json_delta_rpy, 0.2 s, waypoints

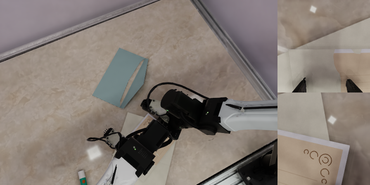R 273 -148 17, 29 40 -87, 60 -78 -16, 28. L 225 -29 20, 18 -1 -98, 43 -90 9, 55. Camera 147 1 766, 32 -17 -93, -45 -90 1

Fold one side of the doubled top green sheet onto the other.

{"right": {"position": {"x": -4.2, "y": -5.9, "z": -5.8}, "rotation": {"roll": -1.1, "pitch": 2.0, "yaw": 0.4}, "grip": 0.29}, "left": {"position": {"x": -8.4, "y": 14.3, "z": 14.9}, "rotation": {"roll": -0.2, "pitch": -0.4, "yaw": 0.3}, "grip": 0.57}}
